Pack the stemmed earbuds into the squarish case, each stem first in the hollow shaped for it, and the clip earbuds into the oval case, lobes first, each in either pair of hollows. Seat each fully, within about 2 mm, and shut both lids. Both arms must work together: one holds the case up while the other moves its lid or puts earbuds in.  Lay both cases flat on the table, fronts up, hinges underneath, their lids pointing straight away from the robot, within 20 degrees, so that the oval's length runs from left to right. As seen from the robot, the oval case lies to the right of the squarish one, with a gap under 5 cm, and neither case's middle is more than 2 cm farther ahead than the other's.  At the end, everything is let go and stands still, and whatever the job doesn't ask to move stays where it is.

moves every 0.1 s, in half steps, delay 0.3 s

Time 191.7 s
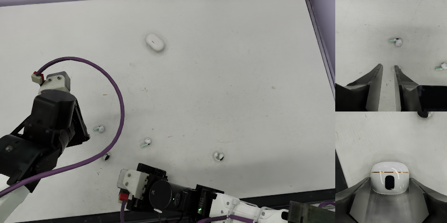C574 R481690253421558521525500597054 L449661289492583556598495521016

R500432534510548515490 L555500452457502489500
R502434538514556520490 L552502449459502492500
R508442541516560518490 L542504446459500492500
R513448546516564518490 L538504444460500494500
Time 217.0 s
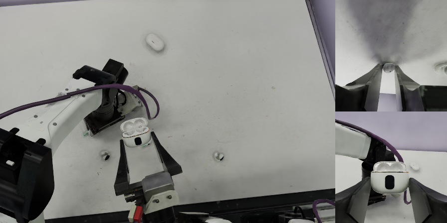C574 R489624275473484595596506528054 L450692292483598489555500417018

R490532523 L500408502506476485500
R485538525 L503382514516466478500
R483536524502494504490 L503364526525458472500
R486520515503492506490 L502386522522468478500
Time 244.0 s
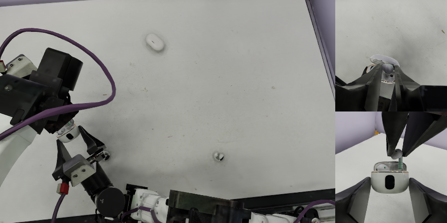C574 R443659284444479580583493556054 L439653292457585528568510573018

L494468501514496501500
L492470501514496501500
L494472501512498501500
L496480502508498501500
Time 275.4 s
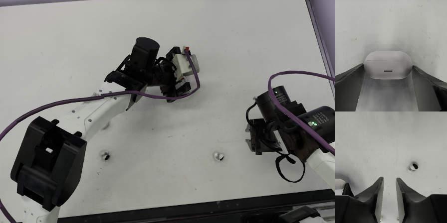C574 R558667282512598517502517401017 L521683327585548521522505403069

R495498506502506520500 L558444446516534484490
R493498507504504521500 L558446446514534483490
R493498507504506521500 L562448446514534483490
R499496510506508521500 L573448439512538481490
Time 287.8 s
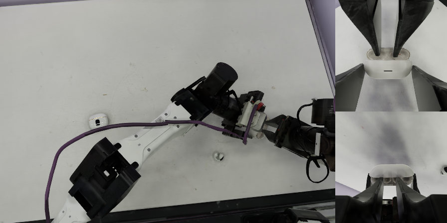C574 R570676288487595528457520412017 L566674291589529466460519411068

R513500495 L502498504
R513500493 L502498504
R511502493 L502498504
R509502495 L500500504
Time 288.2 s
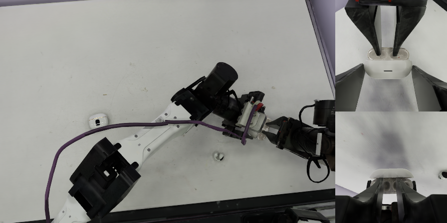C574 R572677288487595527458520411017 L566674290589528464458520411068

R509502495
R509504495
R509504495
R507504495
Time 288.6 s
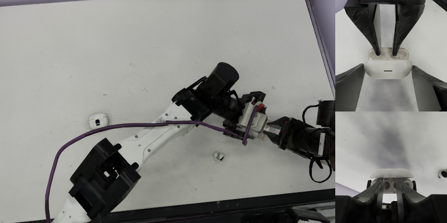C574 R572676288486595528459520411016 L567673290589528464458520411068

R507502495
R504502496
R504502498
R504502498
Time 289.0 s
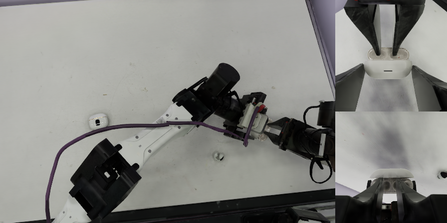C574 R573676288486595528459520411016 L567674290589528465458521411068

R504502498
R503488490 L495492510500496496490
R502474480496500500500 L492484519501490492490
R500462480496492500500 L468480533497478490490
R494456479496482500500 L443478546493468489490
R481454490500464502500 L432474551493462489490
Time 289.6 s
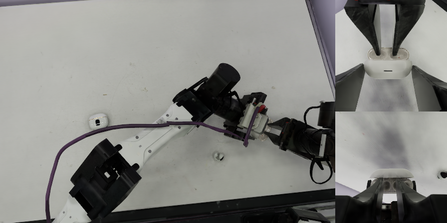C574 R573676288486595529459521411016 L567673290589528465458521412068

R474454501506448505500 L442466554495462489490
R470462501505440507500 L455472544497464492490
R468468501503436508500 L464484532497468494490
R464470502503434510500 L465496524494470497490
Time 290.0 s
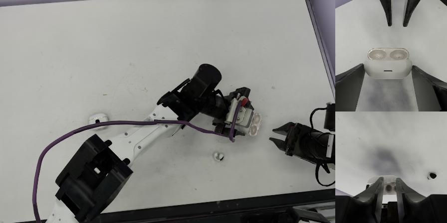C574 R575674283489597524465519408016 L559673294593523473469519407068

R463470504505434513500 L465498526494470497490
R461470506507434513500 L465496530494470497490
R461470504507434513500 L464494532494470497490
R461470506507434513500 L465492530496470496490
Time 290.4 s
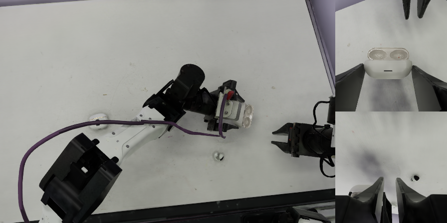C574 R576674281487598517490516402016 L554670298597519483479518404068

R461470506507434513500 L465494526494470495490
R459472508507434513500 L467494525494472495490
R455472505507432513500 L469494527496472496490
R455472505507434513505 L469492527496472496490
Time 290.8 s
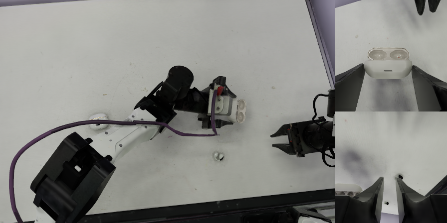C574 R575674280485598510517513402016 L549670301598517491488516402068

R457474506507434513505 L467494527496472498490
R459474506505436513505 L467494525496472498490
R459476506505436513500 L467494525496472496490
R459476506505436513500 L467496525496472496490
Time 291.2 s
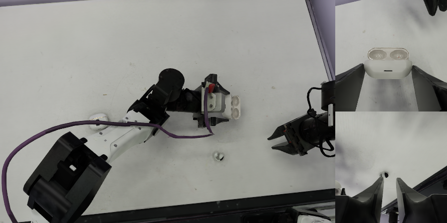C574 R574674279483599504544511411019 L545669303599515499496515401068

R459478504505436513500 L467496525494472495490
R461480504505436511500 L467496525494472495490
R463480506505436511500 L465494522496472496490
R465482506505436511500 L467494523496474496490
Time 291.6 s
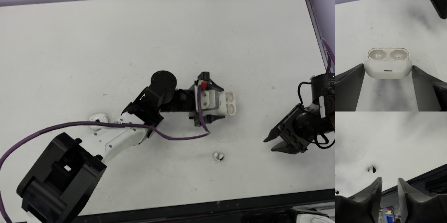C574 R572674278483598497570510429022 L542668306599513507505514401068

R465482506505436511500 L467494523496474496490
R465482504505436511505 L467494523496474496490
R463482504505438509505 L466496520496472496490
R463482504505438511505 L468496521496472496490
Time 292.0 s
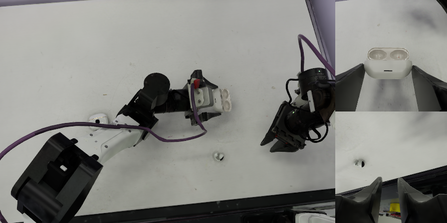C574 R570674277485598491587509451022 L539668308598511513512513402068

R463484506505438511500 L468494521497472494490
R463484506505438511500 L467494523497474494490
R461486506505438511500 L465496522497474494490
R461486506505438511500 L465494522497474494490
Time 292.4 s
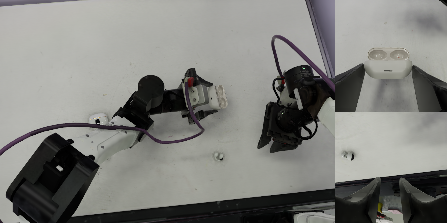C574 R569675277488599488596508474027 L536667309598510519518512402068

R461486506505438511500 L466494520497472494490
R461486506503438510500 L468492519499472494490
R461486506503438510500 L468492519499472494490
R459488504503438512505 L468492521499474494490
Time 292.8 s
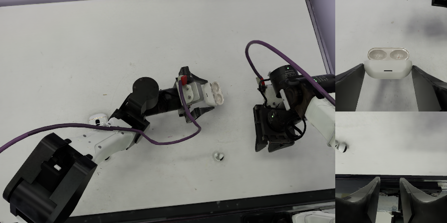C574 R567675276493599486600507503028 L533667311596508525524511404068

R459488504503440512505 L466492520497474494490
R459490504503440512505 L464494520497474494490
R457490504503440512500 L464494520497472494490
R457492504503438512500 L466494519499472492490
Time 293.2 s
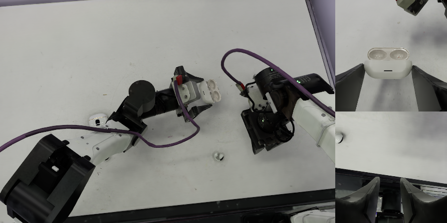C574 R565676276498599486595506531030 L531666313595506531531510405068

R457494504503438512500 L466492519499474492490
R456494501503438512500 L464492518499474492490
R456496501501438512500 L464492518499474492490
R456498501501438514500 L464490520499472492490
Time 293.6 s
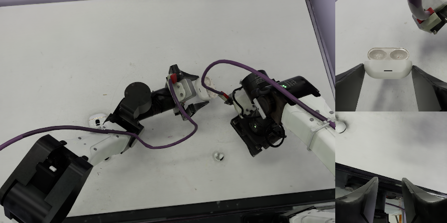C574 R563676276502599487583506556033 L528666314593505538537509408068

R456500499501438514500 L464490518499472492490
R456502499501438514500 L464490518499472492490
R454502495501438514500 L462492518499474492490
R456502493501438514505 L462490518499474492490
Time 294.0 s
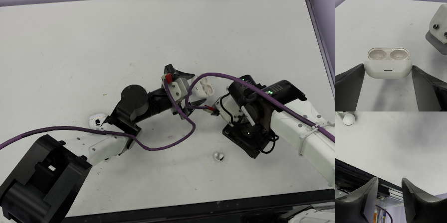C574 R561676276506599488564505577033 L526665316590503543542509410068

R454502493501438514505 L462492518499474492490
R454500493500438516505 L462492516499472492490
R452498495500438516500 L464490516499472492490
R452496495500438516500 L462490514499472492490
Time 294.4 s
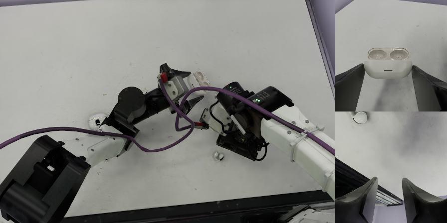C574 R559677276509599490540505591036 L524664318588501548548508413068

R452496495500438516500 L462490516499472490490
R452498493500438518500 L462490514499474490490
R453498491500438518500 L462490516501474490490
R453498491500438518500 L460492516501472492490
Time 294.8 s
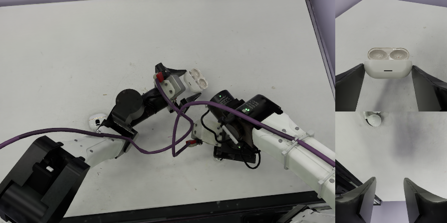C574 R556679276511599493513506599039 L521664319584499554554507416068

R449496491498436518500 L460492516501472492490
R449498493498436518500 L458492514499472492490
R449498491498436518500 L458490514499472490490
R449500489496436518500 L458488514499472490490
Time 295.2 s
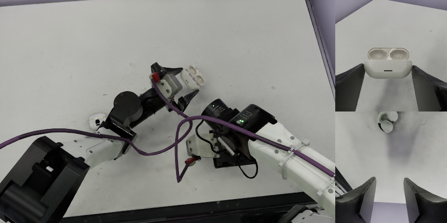C574 R553680276511599496486505599039 L519663321581497559559507420068

R449498489496436518500 L458488516501472488490
R447500490496436518500 L458490514501472490490
R447500488496436518500 L456490513501470490490
R447500486496436518500 L456492513501470490490
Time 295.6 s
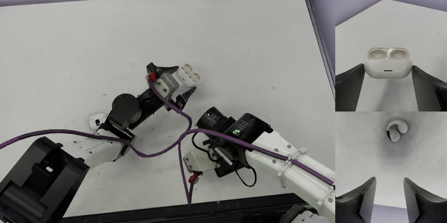C574 R551681275511599499459506591039 L517662322577496564564506424068

R445500486494436517500 L454490513501470488490
R445500486494436517500 L454488513501470488490
R445502486494434517500 L454490513501468488490
R445502484494438517500 L452490513501466488490
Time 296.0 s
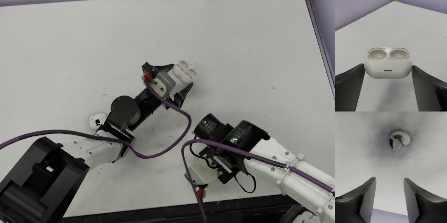C574 R548682275509600501435505576039 L514662324571493570570505429068

R445502484494444517500 L452490513501466488490
R447500484494452517500 L455492509501468488490
R454504483494466515500 L457494508501470488490
R460506482492476515500 L459496504501472488490
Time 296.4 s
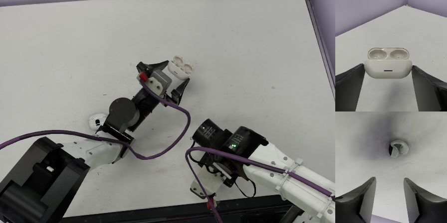C574 R544683275508600503416505553039 L510660327563490577577504437068

R464510480492484515500 L459500504501474490490
R468512481491488513500 L462504502501474490490
R468508481491492513500 L466508500499478492490
R466504480491492513500 L470512497497482494490
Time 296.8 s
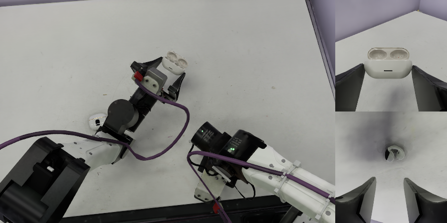C574 R543685275507600503410505544039 L508658328557486581582503443068

R468502481491494513500 L477518493494484495490
R468502479491494513500 L479518492494486495490
R470502479491494511500 L481518492494488495490
R470502479491494511500 L483518490494490495490
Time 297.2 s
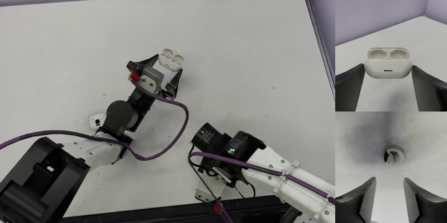C574 R542686276506600504409504542039 L506656330552484584585502447068

R472500481491494511500 L487514493496492498490
R478500484491496509500 L490506495498494498490
R485500490493498507500 L494500499
R488498495495500506500
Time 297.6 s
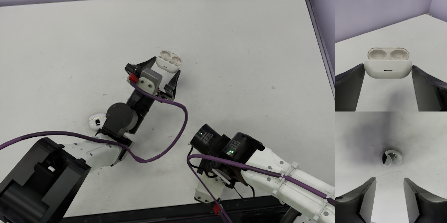C574 R541686275505600504409503540039 L504658329550485586587501450068

R492498499
R496496502
R498496504
R498496504
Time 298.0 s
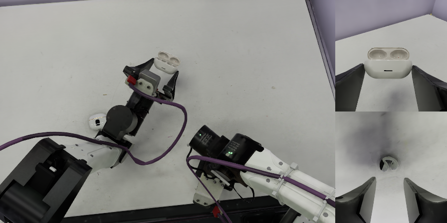C574 R539686273502600500408502539039 L503658329547485587588500452068

R498496504
R498496504
R500496504
hold
hold
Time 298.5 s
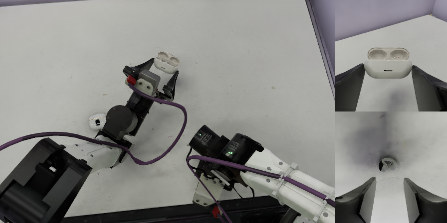C574 R539686273501600500408501539039 L503658329547485587588500452068

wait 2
R503504494511494495500
R505508488521488492500
R506512483531482489500
R514516481537482488500
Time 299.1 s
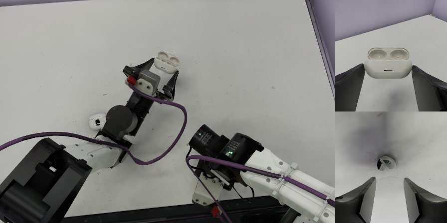C574 R538686273501600500408501539039 L503658329547485587588500452068

R515518496533492491500
R513518507525498495500
R511518513518504498500
R511520511514506499500
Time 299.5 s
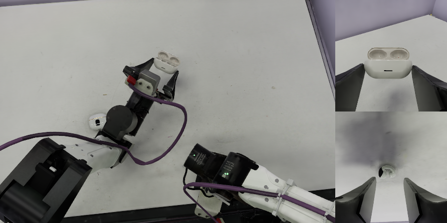C574 R538688268505599510404502527039 L503658329547485587588500452068

R512524505510504499500
R514528503506504497500
R514528501504504496500
R514522501504504496500
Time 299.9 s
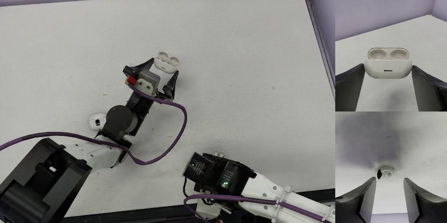C574 R537689269505598518403500526039 L503658329547485587588500452068

R514516501504504496500
R514512499504504496500
R516512500504504496500
R516512500502504496500
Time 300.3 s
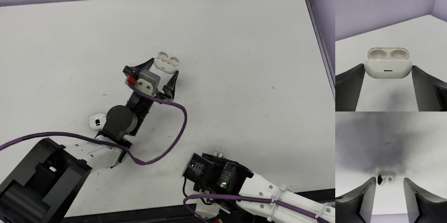C574 R537691270505598518403500526039 L503658329547485587588500452068

R514510499
R508506501
R504504500
hold
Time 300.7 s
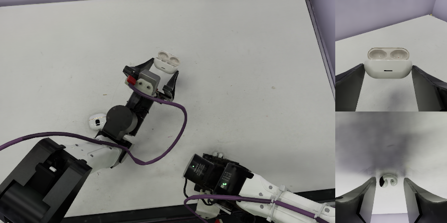C574 R538692269506598519404500527039 L503658329547485587588500452068

hold
hold
hold
R500500500
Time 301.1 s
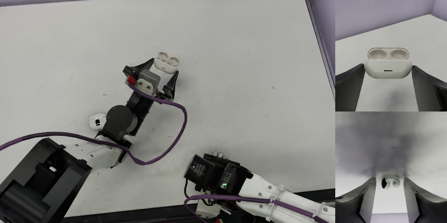C574 R539693270506598520404501528039 L503659329547485587588500452068

R498502502
R498502502500500500495
R498502502500500500495
R498498502502500500492
R498498502500500500492
R498498502500500500492
R498498502500500500492
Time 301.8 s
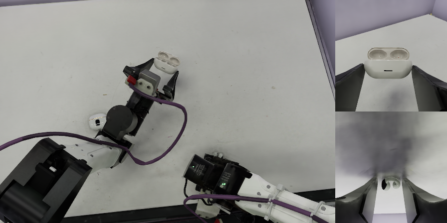C574 R539693270507598520404501528034 L503659329547485587588500452068

R498498502500500500492
R498498502500500500492
R498498502500500500495
R498498502500500500506
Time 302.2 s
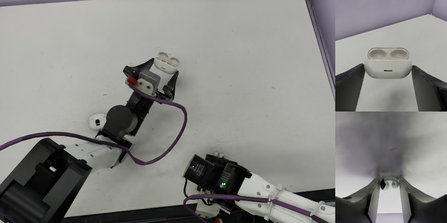C574 R539693270507598520404501528027 L503659329547485587588500452068

R502480496498500498500 L500500500502496498490
R509462493496502496500 L500502500502494498490
R512448505490518499500 L500504500502492498490
R512436521487534507500 L500504500502492498490
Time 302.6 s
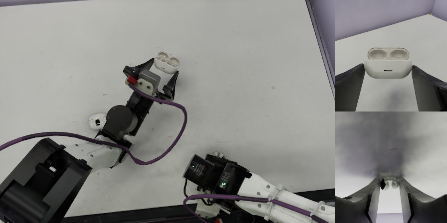C574 R539693270507598520404501528026 L503659329547485587588500452068

R511436531485546510500 L500506502502492498490
R517444532483552512500 L500506502502492500490
R516452524481552512500 L500508502502492500490
R514460522479552512500 L500508502504492500490
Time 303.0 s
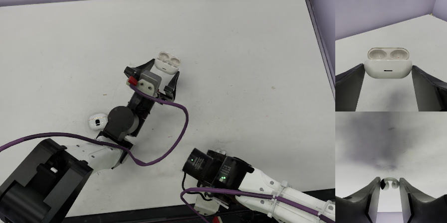C574 R540686274509598516408502539026 L503659328546485587588499453068

R512462521478552514500 L500510502504492500490
R510460523480554514500 L500510504504490500490
R508460523482554516500 L500512504502490500490
R506460523482554516500 L502510504502490498490
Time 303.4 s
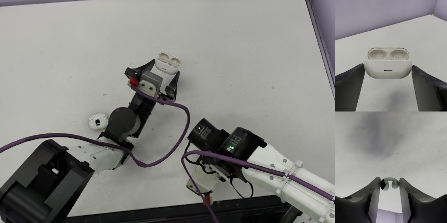C574 R542679280507599510419500559026 L504659328545485588589499455068

R501462524484554518500 L502508504504490498490
R499462524484554520500 L501510506504490498490
R497462526486554521500 L503508506504490498490
R497462528488556521500 L503504506504490498490
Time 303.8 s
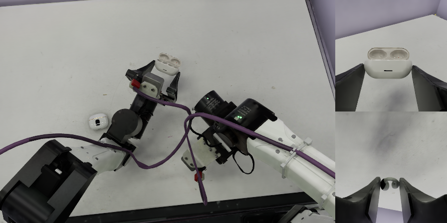C574 R544674287503600503438499578026 L504659328542485589590500457068

R495462528490556523500 L505500507506490499490
R493462529492556523500 L505498509506490499490
R491462529492556523500 L505498509506490499490
R486462533493556523500 L505500509506488499490
